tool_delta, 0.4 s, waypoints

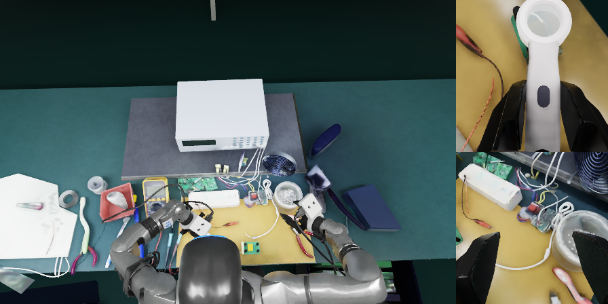R 201 880 219, -60 58 56, 74 14 65, 60. L -83 1016 165, 47 82 -32, -56 -1 -83, 26. Camera 1067, 0 90 43, 100 0 0

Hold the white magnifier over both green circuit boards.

R500501500501501499499 L500500500500500500474
